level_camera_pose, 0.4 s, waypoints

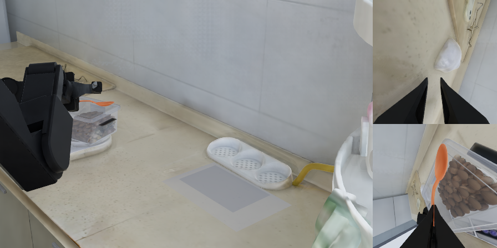R -305 483 1306, 12 57 81, 9 81 -58, 1. L -429 583 1446, 11 64 76, 11 -77 63, 25. Camera 621, 0 39 92, 100 0 0
R424621576512557581509581442001 L393646612511564576511423563025

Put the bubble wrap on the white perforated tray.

R423621577512558581509580441000 L393640614512560579509420559025
